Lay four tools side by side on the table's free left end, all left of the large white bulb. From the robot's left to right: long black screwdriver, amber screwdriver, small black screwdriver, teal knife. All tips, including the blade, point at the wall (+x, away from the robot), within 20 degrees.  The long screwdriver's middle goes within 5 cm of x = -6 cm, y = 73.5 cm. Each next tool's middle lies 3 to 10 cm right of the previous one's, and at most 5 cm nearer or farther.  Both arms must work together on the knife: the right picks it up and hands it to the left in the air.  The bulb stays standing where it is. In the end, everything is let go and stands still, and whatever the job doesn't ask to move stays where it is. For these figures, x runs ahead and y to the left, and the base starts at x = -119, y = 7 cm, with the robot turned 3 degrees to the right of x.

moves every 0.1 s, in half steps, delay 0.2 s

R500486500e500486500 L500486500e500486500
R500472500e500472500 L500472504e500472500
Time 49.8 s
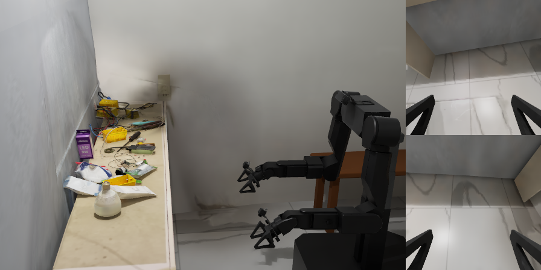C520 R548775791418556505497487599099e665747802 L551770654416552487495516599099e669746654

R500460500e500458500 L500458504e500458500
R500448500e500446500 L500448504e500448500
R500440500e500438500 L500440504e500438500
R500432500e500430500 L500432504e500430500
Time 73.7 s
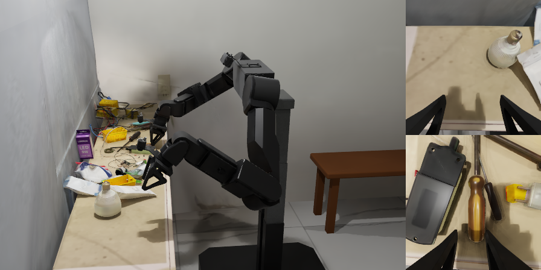C520 R443698745465594494484500599035e492650813 L453666577433574493490500599070e553672580

R498520500
R502516496
R507514495
R507512493
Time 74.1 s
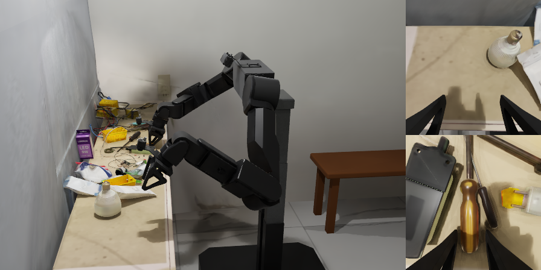C520 R441699746464593496485499599035e492649813 L453666577433574493490500599070e553672580

R507510493
R507510493
R507510493
R505508494
hold
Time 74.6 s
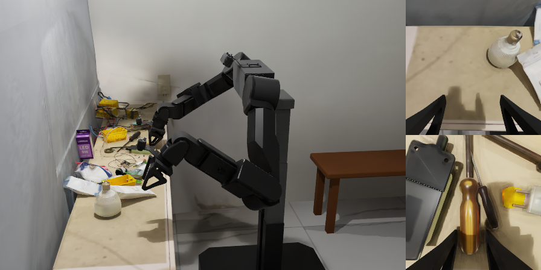C520 R441700746464593496485499599035e492650812 L453666577433574493490500599070e553672580

hold
hold
R500500498498500500464
R500500500498500500464
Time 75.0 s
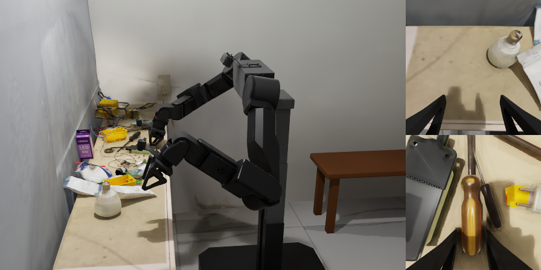C520 R442701746465594495485499599035e492650812 L453666577433574493490500599070e553672580

R502502504500500500480
R502500504500500500482
R502502502500500500482
R502500502500500500482
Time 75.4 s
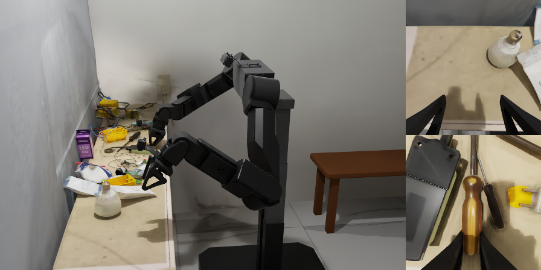C520 R442701745465593494484500599018e492651812 L453666577433574493490500599070e553672580

R502486502 L501498512506502501500
R500470502 L500498524512502501500
R498430496498500502490 L495496554526504500500e497490494
R493394487494498503490 L492496586540506500500e490494497
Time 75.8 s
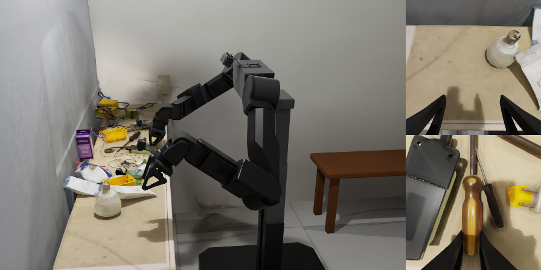C520 R442701745467594495485500599018e492649812 L454666578434575495490497599070e552672580

R489386451471496507490 L494492602540510498500
R491402427451500503490e494492499 L489482613550510503500
R494418411442502500490e503524488 L484484629558510504500e464536539
R495422403442500502490 L487488631560512502500e470530535
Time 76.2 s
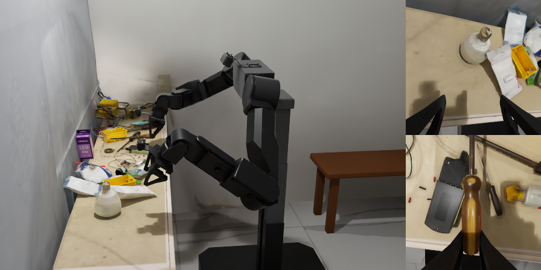C520 R443687741470594483486513598018e490647813 L453665592435574518491469595070e550673581

R498428399438500500490 L493486616550510501500
R503438402438500498490 L488484621556508503500
R499440405436502498490 L487484631562510504500e471550572
R499444407438502496490 L490482624560510504500e480542566
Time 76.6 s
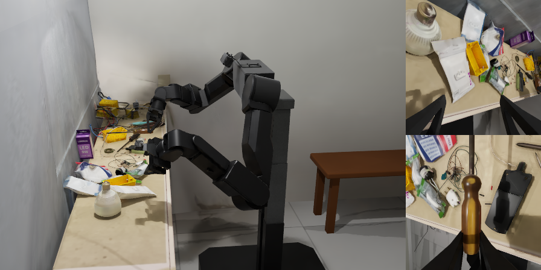C520 R443674720473577442490558581018e493660805 L451664620438556554495428569070e543682592

R496454411438504494490 L495488614552510501500
R496458411438504494490 L492488624558508500500
R498468415438504492490 L492486626560508500500e487550613
R496470415438504492490 L495486620560510502500e499540610
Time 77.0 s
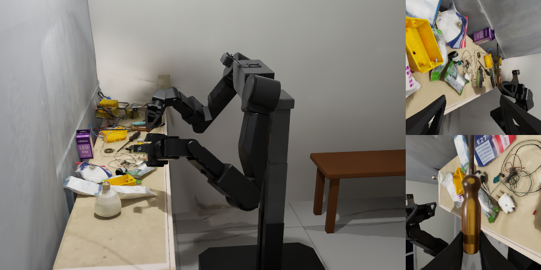C520 R443665700475545414493587548018e499680788 L448662644441528575499406534070e539692608

R495476425445504491490e554568379 L488502603541508496500
R497478431451502491490e549552386 L477504598531506495500
R494480455466504495490 L475502568514504497500
R495488473480502496490 L478502544506502499500
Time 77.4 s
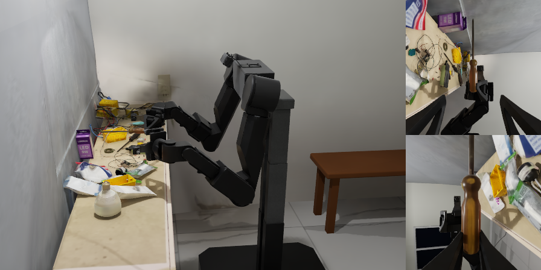C520 R444661686476513404497599514018e508693770 L446659662444503583501400505070e537699626

R495486493490502501490 L484498521
R494490499 L491496513
R498486500 L495498508
R496486502 L495498508
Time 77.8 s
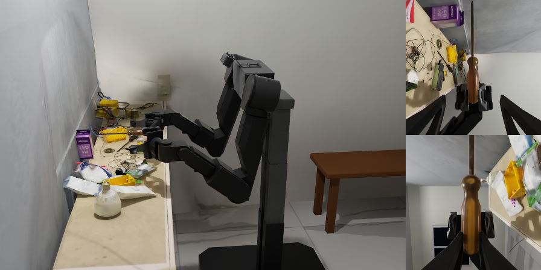C520 R443661681475502403501600502018e513697760 L443660669445500583500400501070e534700632

R498486500 L495498508
R498486500 L497496506
R498488500 L498496502
R498490500
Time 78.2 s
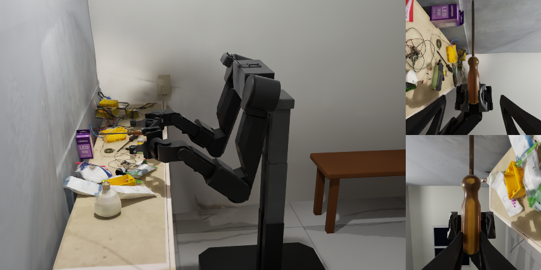C520 R443660681475502403501600502018e513697760 L443660670445500583500400500070e534700633

R500492500
R500494500
R500494500
R500494500
R500494500
R500494500
R500494500
R500494500
R500496500
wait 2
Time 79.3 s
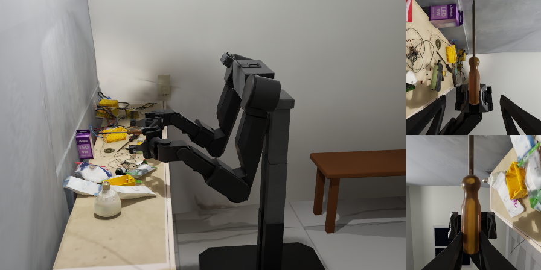C520 R443660681475501403500600501018e513697760 L442660670445500583500400500070e534700633

hold
L493498511
L488496523
L478492546500500500500
L468492559
L475494554
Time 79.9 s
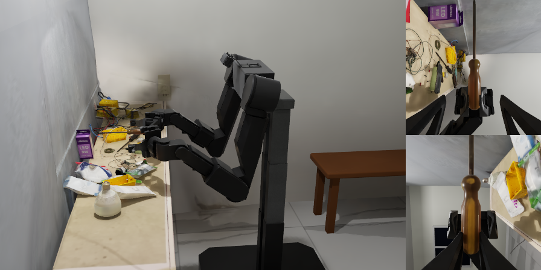C520 R443660681475501403500600501018e513697760 L440660673444501583500400501070e532700635

L480498538e480492500
L486504519e489494485
L495502512
L496504496496500500473
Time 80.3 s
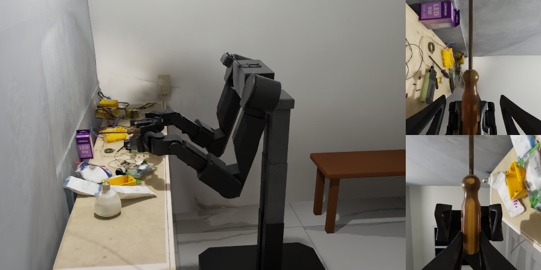C520 R443660681475501403500600501018e513697760 L435658683443499583500400499070e527699639

L501504494498500500473
L501504492498500500486
L501504492
L501504492
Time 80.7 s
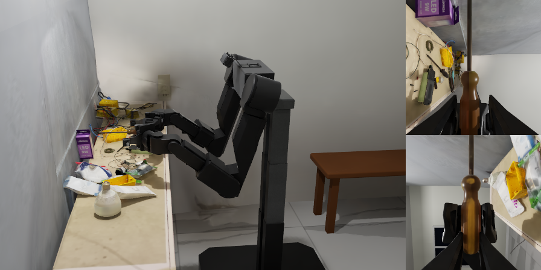C520 R443660681475501403500600501018e513697760 L434658685444499583500400500041e526699639

L501504492
L501502492
hold
L500500498500500500460
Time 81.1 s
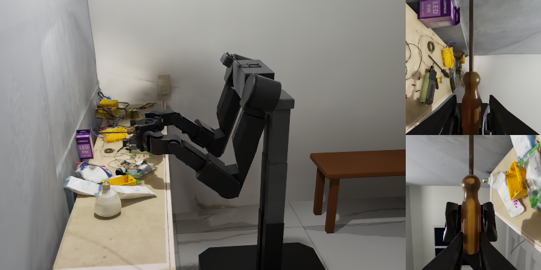C520 R443660681475501403500600501018e513697760 L434659684444500583500400500042e526698638

L500500500500500500460
L500500498500500500474
L500500498500500500483
L500498498500498500483
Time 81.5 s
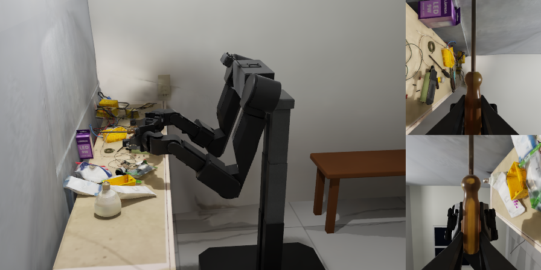C520 R443659681475501403499600501018e513697760 L434659684444500583500400501019e526698638

L500500498500498500483
L502498500
hold
R500500500502500500525
R500500500502500500525
R500498500500500500520
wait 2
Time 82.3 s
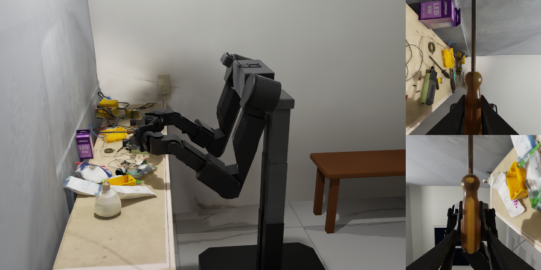C520 R443659681475501403500600501039e513697760 L434659684444500583500400501019e526698638

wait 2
R503498514 L503496486494502499490
R507498529 L507496471490500499490
R510502565504500502500 L513496427476498500490
R513508594510498505500 L518490397464500501490
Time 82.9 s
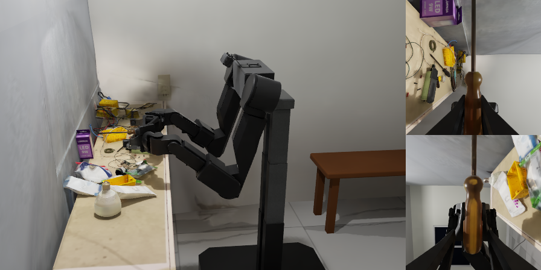C520 R444658681475500403499600500041e513697761 L435660683444502583498400502019e526698635

R497520614522492518500 L517480359453496504490
R483520617533482529500 L523476347451496503490
R467524619539480530500 L523480345450496501490
R454520620541482532500 L523486347448496499490
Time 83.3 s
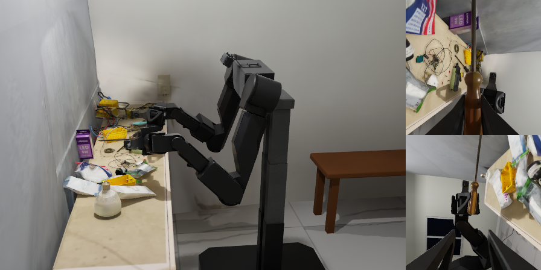C520 R447659698483507402487599509041e514693776 L440660662446525581496404527019e526691613

R457524618541482530500 L521490347448498499490
R457528618541482530500e476406606 L519494345450498499490e557380363
R457528616539482530500e479400598 L513502341450494495490e564372376
R462532621544480528500 L518518333445494491490
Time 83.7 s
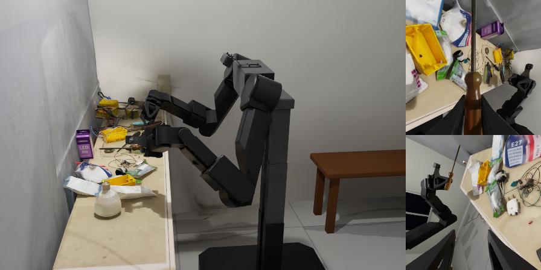C520 R441661721495531405457585530041e508679798 L446658633447551567497419559019e533674586

R461534619542482528500 L515524343449494491490
R461534615540482528500e487422551 L517532345451494489490e558388441
R461538619540482528500e489408555 L517532339451494489490e555380447
R462542629542484528500 L520530329447492487490
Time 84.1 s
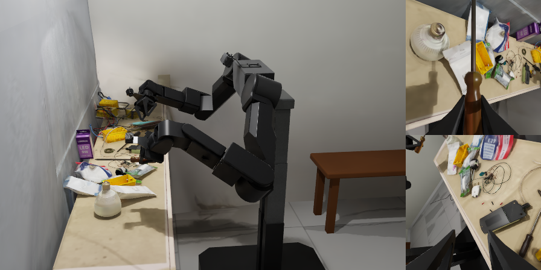C520 R435665743500557418430559541041e504663812 L449659603447573543497448585019e545652567

R462548627542484528500 L516536337451490489490
R466550619538482528500e488442521 L516544349455492490490
R466550621538484526500 L513566367465492491490
R468548624538486526500 L507584384477492492490e500488498
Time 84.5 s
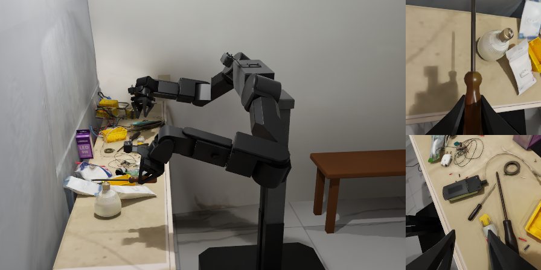C520 R429672765494577437411524538041e502649820 L451664572449585511494484599019e553634560

R475562574523494516500 L502606418489494493490
R479570528507500507500e493516487 L498614440497494494490
R491566491e493512489 L495590467503494494490
R504556496501502494500 L498566484505494494490
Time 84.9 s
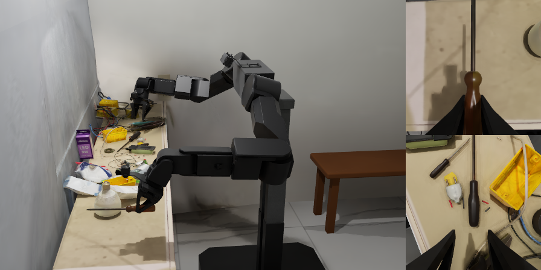C520 R423682784484588455405498531041e500645820 L451679553451587495493502600019e553632559

R504530500 L495522487
R506518499e502500500 L495502487
R504512502e500494502 L495496493
R507512511505500494500 L497498494
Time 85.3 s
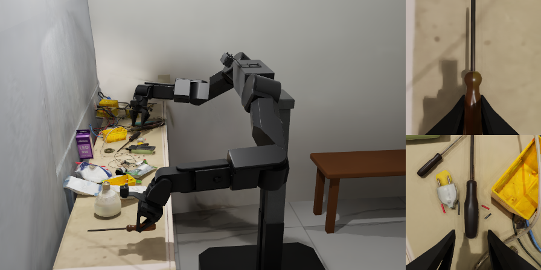C520 R422689782484587454405498530041e499648819 L452690551454589496492501600019e551637561

R503506512 L497500494
R503504512 L497500494
R501500508 L496498496
R502500504
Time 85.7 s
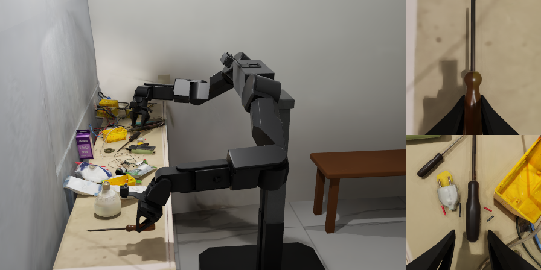C520 R422691782485588455405499530041e499647819 L451690550454589495491501600019e551637561

hold
hold
hold
hold
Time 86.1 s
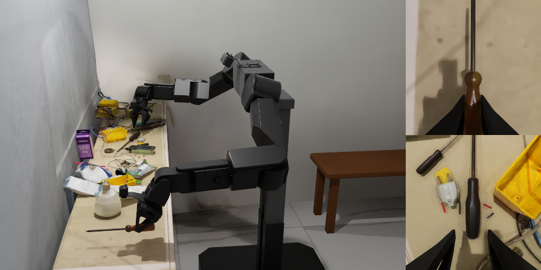C520 R422691783485588455405500530041e499647819 L451690550453588495491500600019e551637561

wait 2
R498510498 L500510502
R496520496 L500520502
R497530492 L504538502
R496534482 L506552503500498498490
R502536482e499512492 L508548501
R503534486e500506496 L512542503
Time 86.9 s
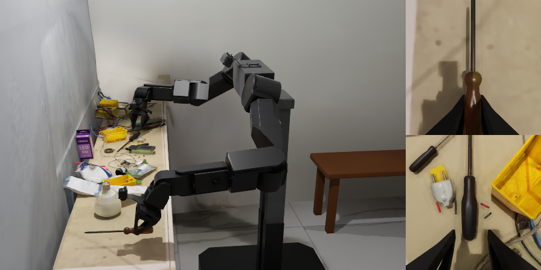C520 R421694783484589456405498530041e498648818 L449693550451587495491501600019e550639561

R506528497 L512530499
R502518496 L510522499
R503514494 L510518501
R503510490 L510514501
